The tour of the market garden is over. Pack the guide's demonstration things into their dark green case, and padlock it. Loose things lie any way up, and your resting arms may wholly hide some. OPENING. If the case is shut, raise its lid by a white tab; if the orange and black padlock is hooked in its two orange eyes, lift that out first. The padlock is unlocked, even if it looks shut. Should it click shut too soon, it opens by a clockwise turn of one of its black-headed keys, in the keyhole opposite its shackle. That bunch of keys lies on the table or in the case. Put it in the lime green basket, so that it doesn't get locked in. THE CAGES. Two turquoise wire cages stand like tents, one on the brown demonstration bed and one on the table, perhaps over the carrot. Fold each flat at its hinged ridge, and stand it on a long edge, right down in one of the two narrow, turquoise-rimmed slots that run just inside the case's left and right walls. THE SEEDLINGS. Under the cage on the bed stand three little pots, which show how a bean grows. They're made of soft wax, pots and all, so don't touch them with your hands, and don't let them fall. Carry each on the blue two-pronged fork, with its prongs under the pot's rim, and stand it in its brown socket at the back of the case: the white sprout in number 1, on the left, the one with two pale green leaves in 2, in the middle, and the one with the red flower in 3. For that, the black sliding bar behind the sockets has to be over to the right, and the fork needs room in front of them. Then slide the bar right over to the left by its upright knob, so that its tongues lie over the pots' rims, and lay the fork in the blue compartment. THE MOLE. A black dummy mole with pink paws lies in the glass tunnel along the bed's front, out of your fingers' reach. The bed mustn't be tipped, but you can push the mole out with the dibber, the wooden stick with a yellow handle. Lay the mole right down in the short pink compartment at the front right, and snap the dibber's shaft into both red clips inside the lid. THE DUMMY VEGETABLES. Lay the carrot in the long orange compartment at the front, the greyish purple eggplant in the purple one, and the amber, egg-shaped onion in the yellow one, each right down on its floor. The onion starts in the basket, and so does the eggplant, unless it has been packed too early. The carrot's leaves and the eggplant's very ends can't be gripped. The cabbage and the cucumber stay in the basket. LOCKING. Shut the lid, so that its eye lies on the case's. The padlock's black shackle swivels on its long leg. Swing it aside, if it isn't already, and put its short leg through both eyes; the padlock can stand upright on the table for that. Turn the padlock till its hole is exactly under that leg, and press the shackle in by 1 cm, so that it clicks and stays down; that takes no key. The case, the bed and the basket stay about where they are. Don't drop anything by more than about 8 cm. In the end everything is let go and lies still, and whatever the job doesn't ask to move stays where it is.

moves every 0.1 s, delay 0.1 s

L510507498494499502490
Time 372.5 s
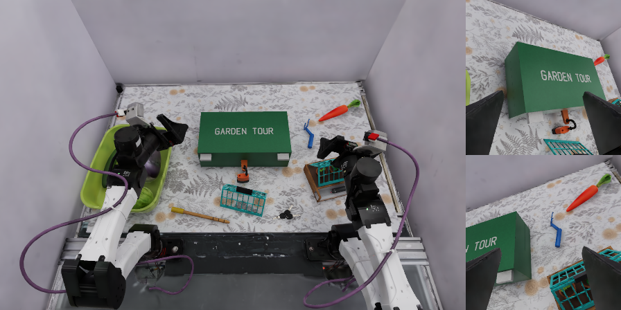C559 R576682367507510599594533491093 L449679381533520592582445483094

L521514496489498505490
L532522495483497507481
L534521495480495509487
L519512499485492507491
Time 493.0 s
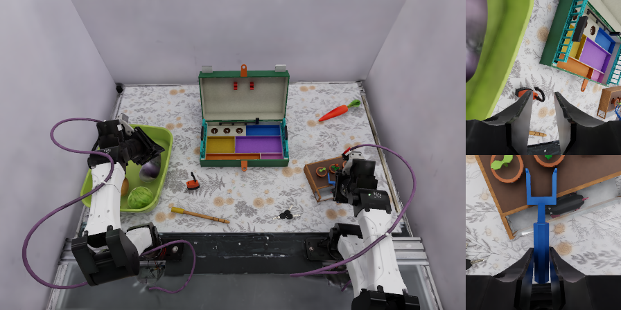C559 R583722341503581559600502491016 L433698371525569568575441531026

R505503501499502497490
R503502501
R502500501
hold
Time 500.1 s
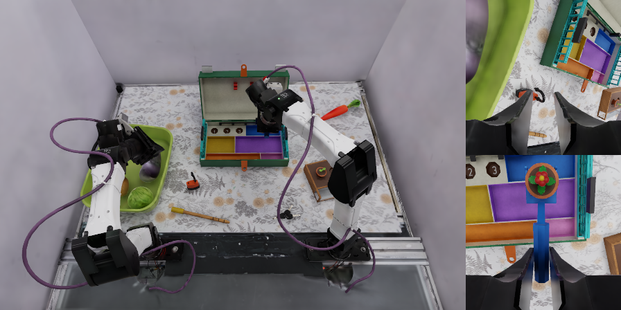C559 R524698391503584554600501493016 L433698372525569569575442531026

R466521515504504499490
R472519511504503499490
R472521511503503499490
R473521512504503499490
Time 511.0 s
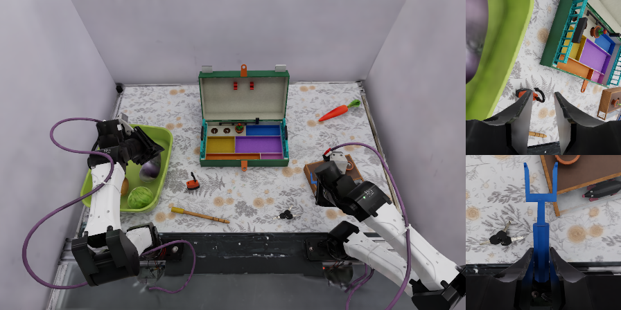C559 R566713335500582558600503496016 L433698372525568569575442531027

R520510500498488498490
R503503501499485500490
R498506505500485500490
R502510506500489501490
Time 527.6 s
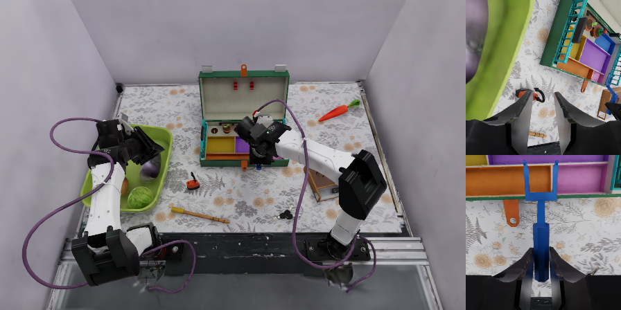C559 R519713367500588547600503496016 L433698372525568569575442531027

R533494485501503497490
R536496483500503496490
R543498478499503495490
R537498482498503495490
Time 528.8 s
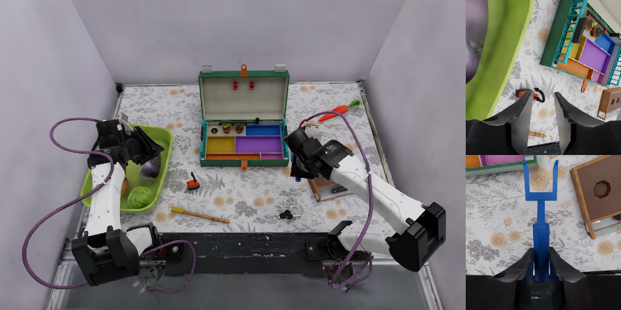C559 R550705352502586551599505488016 L433698372525568569575442531027

R535511486495499496490
R535515488495499496490
R542520488494500496490
R532516491495499496490
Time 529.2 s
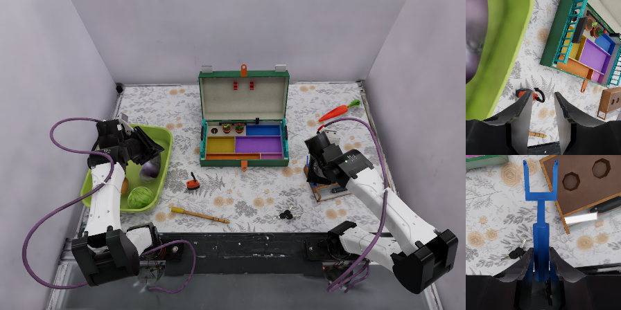C559 R562707348505586551599503484016 L433698372525568569575442531027

R530515493496497497490
R531516494496496498490
R538519493495497498490
R530514495496497499490
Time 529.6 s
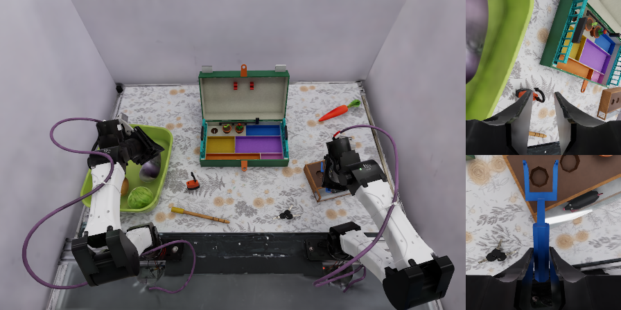C559 R574711344509587549598501480016 L433698372525568569575442531027

R526512497497495499490
R526514498497494500490
R530515498497495500490
R524512499498495500490
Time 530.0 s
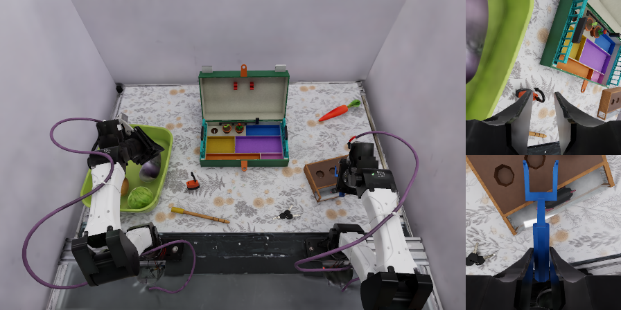C559 R586714342512587547597500476016 L433698372525568569575442531027

R510508503499492500490
R501505505499491501490
R504509506499494501490
R509512505499496502490
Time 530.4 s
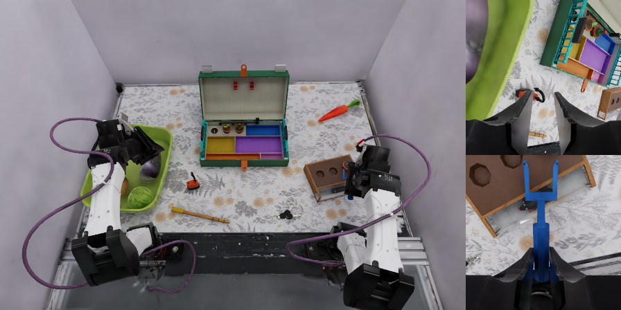C559 R591716341512587547598499478016 L433698372525568569575442531027

R510513504498498502490
R505514506498497502490
R500514509499496502490
R499515510499497502490
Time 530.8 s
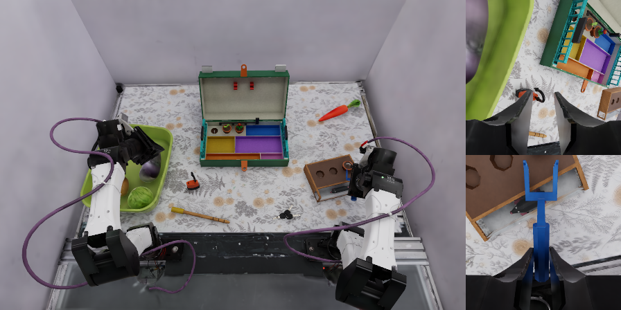C559 R594718341512587548598499478016 L433698372525568569575442531027

R499515509498498502490
R499513509
R499513509
R499514508
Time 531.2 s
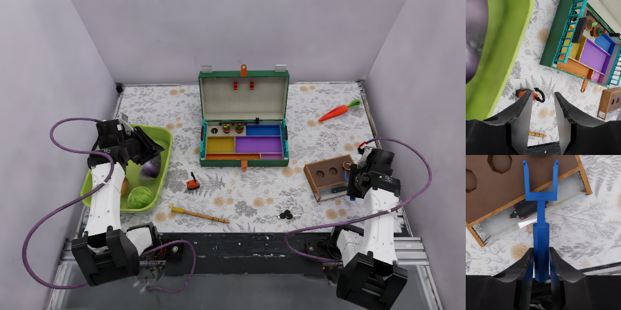C559 R595721342511587548598499479016 L433698372525568569575442531027

R499512507
R499508506
R499505505
R498505504
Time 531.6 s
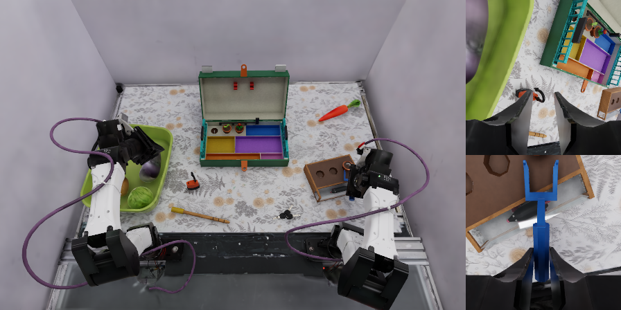C559 R595723343511587548598499479016 L433698372525568569575442531027

R497506503498499502490
R497506503498498502490
R498505502
R498503502
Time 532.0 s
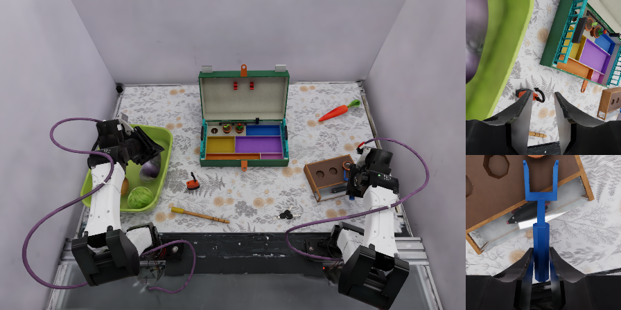C559 R595724343511588547598499479016 L433698372525568569575442531027

R498501501
hold
hold
hold
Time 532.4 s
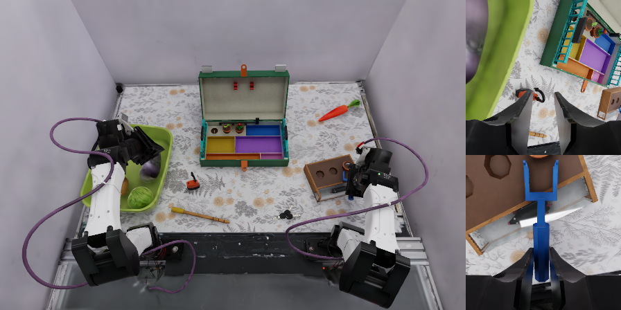C559 R595724344510588547598500479016 L433698372525568569575442531027

hold
R500501502
R500501504498500500490
R501501509
R502500513
R505496517
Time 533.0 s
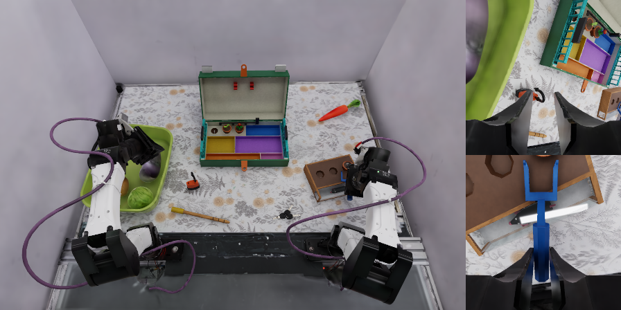C559 R594726344508589544598501481016 L433698372525568569575442531027

R506493518
R506493517
R505492514
R505492513502502499490
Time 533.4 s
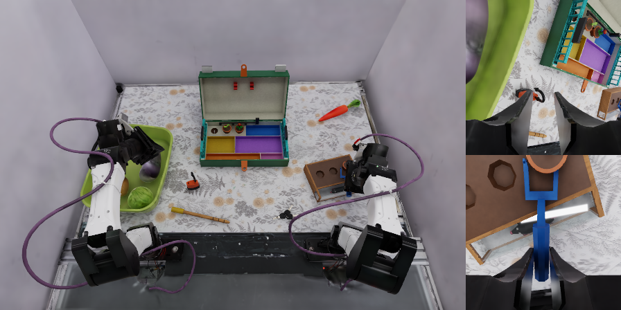C559 R594727348507590544598501483016 L433698372525568569575442531027

R505492513501503499490
R506492514501503499490
R506492515502503499490
R505492512502503499490
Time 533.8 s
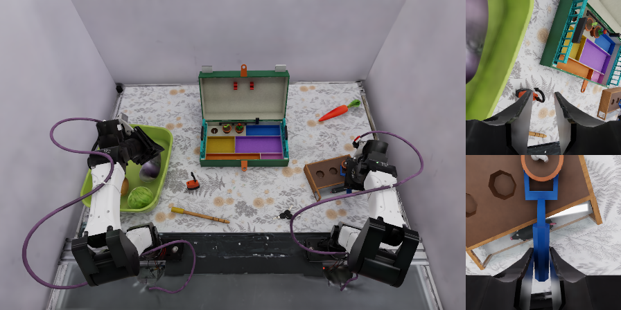C559 R595727350507590543598501483016 L433698372525568569575442531027

R504492509502502499490
R503492507502502499490
R503492506502502499490
R503492506502502499490
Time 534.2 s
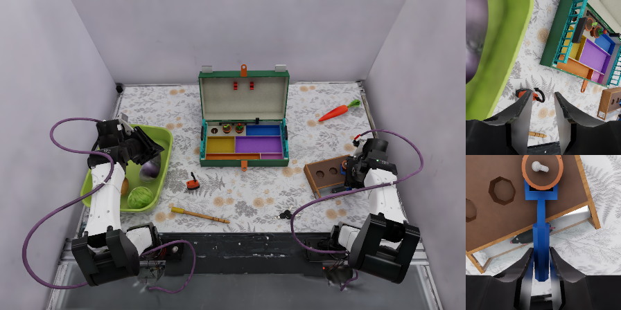C559 R596727351507590544598501482016 L433698372525568569575442531027

R503492506502502499490
R503492505502502499490
R503493504
R502497502
hold
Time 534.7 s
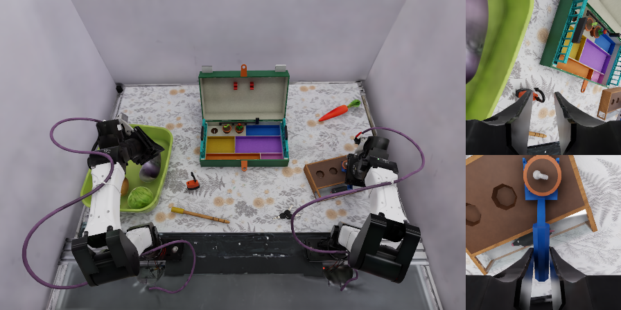C559 R596725353507589545598501482016 L433698372525568569575442531027

hold
hold
hold
R500492499
R500483499
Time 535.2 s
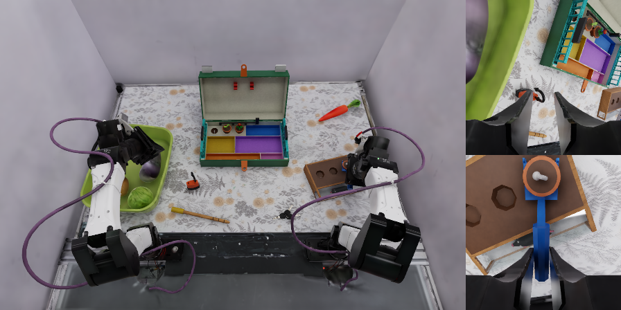C559 R596725353508589545598501481016 L433698372525568569575442531027

R499479499
R498480498
R483485491499498500490
R468488487498495500490
